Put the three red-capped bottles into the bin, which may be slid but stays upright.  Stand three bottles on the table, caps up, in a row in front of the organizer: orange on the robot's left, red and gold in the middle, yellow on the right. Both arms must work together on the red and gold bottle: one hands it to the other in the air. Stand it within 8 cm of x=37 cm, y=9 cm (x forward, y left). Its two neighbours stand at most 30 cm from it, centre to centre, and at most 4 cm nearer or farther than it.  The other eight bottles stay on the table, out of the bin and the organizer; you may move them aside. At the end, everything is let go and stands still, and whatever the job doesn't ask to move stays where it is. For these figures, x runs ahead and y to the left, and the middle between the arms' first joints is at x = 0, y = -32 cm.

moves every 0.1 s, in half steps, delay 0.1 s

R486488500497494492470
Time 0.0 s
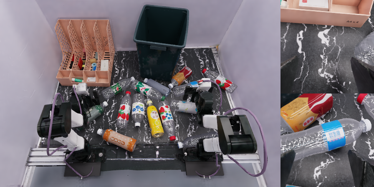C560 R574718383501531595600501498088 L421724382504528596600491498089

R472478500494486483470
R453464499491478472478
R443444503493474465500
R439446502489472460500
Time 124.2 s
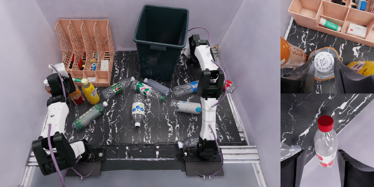C560 R599719420540590519563458565051 L398691381474543587596503527030

R501486504
R497488503
R497488503
R496488501
R497488503
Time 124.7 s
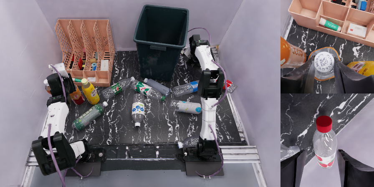C560 R600719420541589519563457564051 L398691381474543587596503527030

R497492500
R497492500
R497496497
R497496497
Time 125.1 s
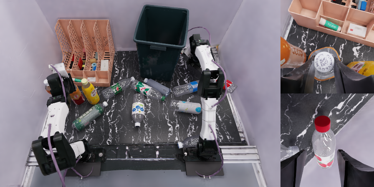C560 R600718420541589520564457564051 L398691381474543587596503527030

R497496497
R497496497
R497496497
R497496497
R497496497
R499496499
R499496499
R499496499
R499496499 L501500499500500500528
R499496499 L500500500500500500528
R497496500 L500500500500500500526
L494476511511500503500
L492458523520500506500
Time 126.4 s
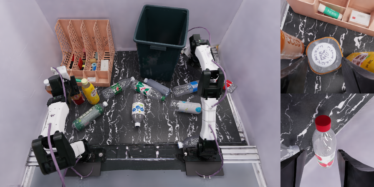C560 R600718420541589519564457564051 L399697378475551582596503527056

L492454525521500507500
L492456525520500506500
R509514506 L497444506520500506500
R516532513 L503436486517500506500
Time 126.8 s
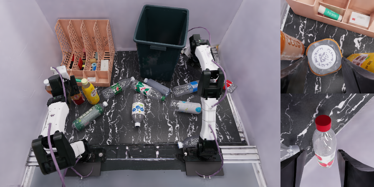C560 R600718420541589519564457564051 L399696378475550583596503527056

R521550518503498500500 L508430469514500503500
R527564521 L511440460508500503500
R530570518 L510460465
R528566520 L508472472
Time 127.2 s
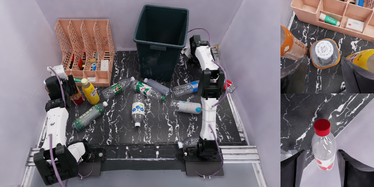C560 R601721421541589521564456563051 L400687374474542587596503527056

R524566521 L507476476
R518574515494496500500 L506474477
R517580511492496500500 L504472482
R516582507489496500500 L503472486
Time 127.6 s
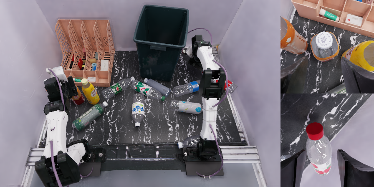C560 R603721424541588524564453561051 L402686370474544586596503527056

R517582506489496500500 L501478493
R517580506490498501500 L500482497
R518578507492498500500 L499482501
R516574507493498501500 L499482501
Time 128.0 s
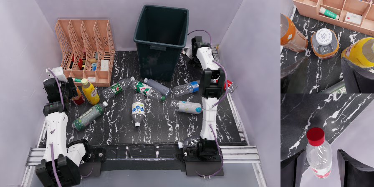C560 R604724425541588523563454562051 L402685368474545586596503527056

R514570506492498500500 L497480503
R511568503492498500500 L499482504
R511566500490498501500 L499490501
R511564500492498500500
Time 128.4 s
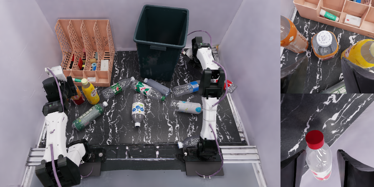C560 R605725425541588524563454562051 L402683369474543586596503527056

R511564500492498500500
R510560499492498500500
R507546496492498500500
R503522497
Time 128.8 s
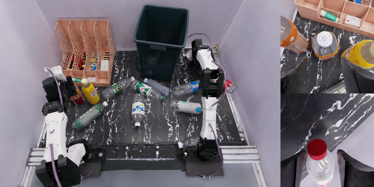C560 R606732425541589522563455563051 L402682369474543586596503528056

hold
R499490501
R499490501
R499490501
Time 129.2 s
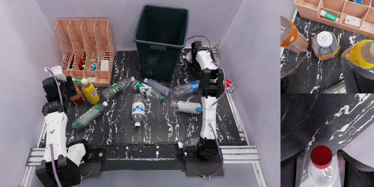C560 R606735425541589520563456565051 L402682369474543586596503528056

R499490499
R497490500
R499490499
R499490499
R499490499
R499490501
R499490501
R499490501501500501460
R499490501501500501460
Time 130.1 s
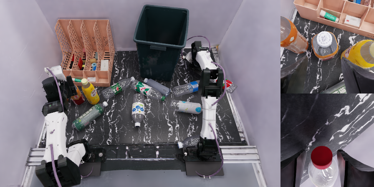C560 R606735425541589520563457565039 L402682369474543586596503527056

R499490501501500501462
R500490500500500500471
R500490500500500500471
R500490500500500500471
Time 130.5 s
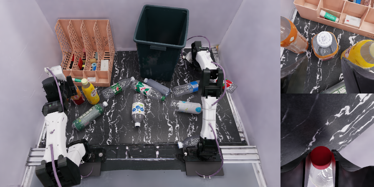C560 R606735425541589520563457565030 L402682369474543586596503527056

R497476500
R494464500
R490436496
R484414490
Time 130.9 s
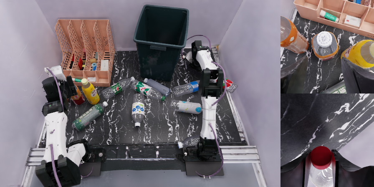C560 R606732424540589519563458565030 L402682369474543586596503527056

R483402486
R482404482
R483438483
R484474484
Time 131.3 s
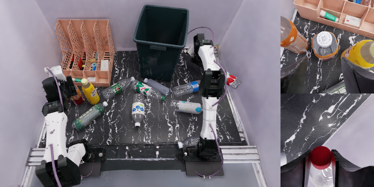C560 R605717424540589523562455564030 L402682369474543586596503527056

R490502487
R493512490
R494510494
R496510499
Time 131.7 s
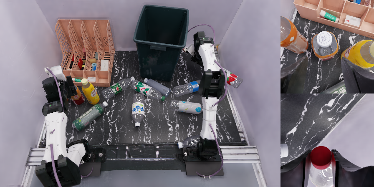C560 R604715422540589521562457565030 L402682369474543586596503527056

R494510500
R497508500
R499508501
R500508500
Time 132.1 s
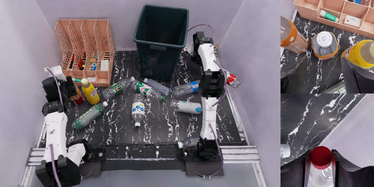C560 R603716422540589521563457564030 L402682369474543586596503527056

R503508500
R504510499
R503510500
R503510500
R503510500
R503510500
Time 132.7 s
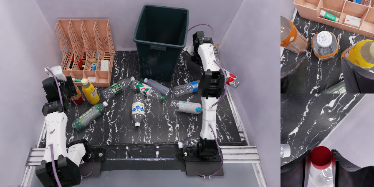C560 R603715422540589521563456564030 L402682369474543586596503527056

R503510500
R503510500
R504496501507506507490
R508482503517512514490
R510458507528516523490
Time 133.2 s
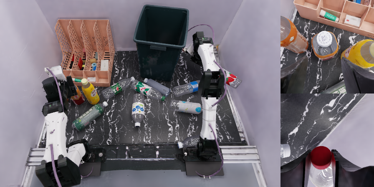C560 R603716422541589521564456564030 L402682369474543586596503527056

R510428513541516530490
R510380521557512534490
R507348530567506535490
R494334534571498534490
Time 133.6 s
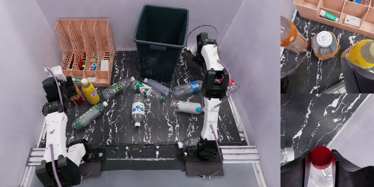C560 R605715421533591525572458555030 L402682369474543586596503527056

R485340535569490532490
R472350528567484529490
R466354523564480527490
R456348519565476522490
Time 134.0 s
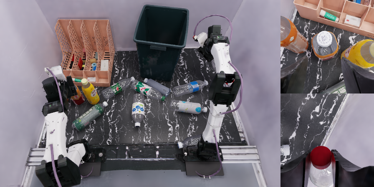C560 R604698423522585549577455545030 L402682369474543586596503527056

R449338517568472517490
R438330512569470513490
R451362513557474508490
R443360511555472507490
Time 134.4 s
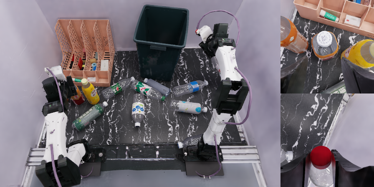C560 R598681423510571570577450539030 L402682369474543586596503527056

R432358506557470505490
R414350496561466504490
R426366495551472503490
R422344493557472503490
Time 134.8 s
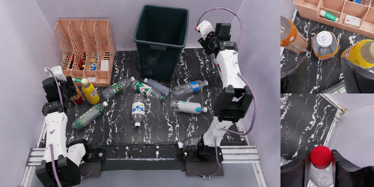C560 R589669423501558582575445538030 L402682369474543586596503527056

R419336490558472501490
R408334485558472501490
R425362485547476501490
R422354482550478501490
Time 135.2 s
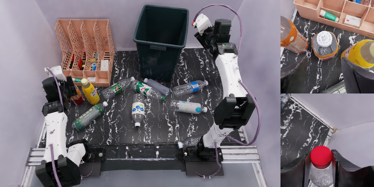C560 R581655423494544590572440534030 L402682369474543586596503527056

R422350479550480504490
R411334476552480504490
R429354478545484506490
R431334473548486506490
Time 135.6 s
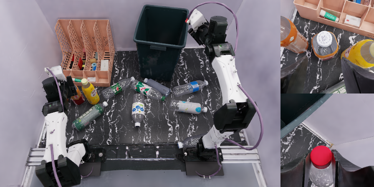C560 R566643423484530594569435533030 L402682369474543586596503527056

R462360476541494507490
R452344472544494507490
R432336469545492508490
R443356472540492508490
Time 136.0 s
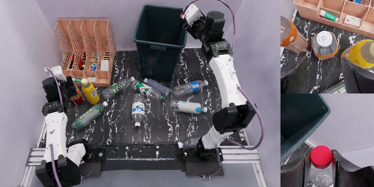C560 R561632422482521596569433527030 L402682369474543586596503527056

R435352475541492510490
R432368483535494513490
R417364488534494514490
R407380489531492517490
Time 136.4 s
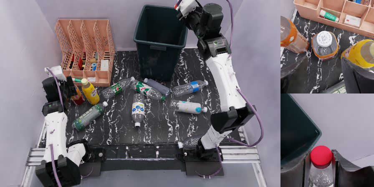C560 R549613420478505597570431519030 L402682369474543586596503527056

R414404490524494518490
R431432496516496518490
R432454506509496523490
R428474513504494527490
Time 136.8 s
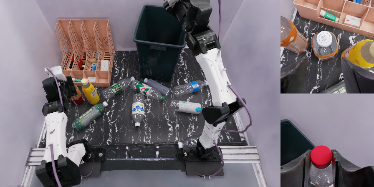C560 R532599421473491596575436515030 L402682369474543586596503527056

R427490514500494528490
R439516521493494530490
R456534527487496530490
R470542527483496528490
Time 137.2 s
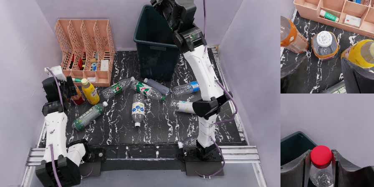C560 R521603424472492596581444519030 L402682369474543586596503527056

R486548528480498528490
R493556530476498527490
R502560530475498526490
R511562531476500524490
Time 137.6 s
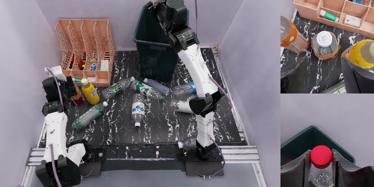C560 R517615429472502596586456526030 L402682369474543586596503527056

R518566535475500523490
R518570535475498523490
R510552527480496517490
R507562527480494517490
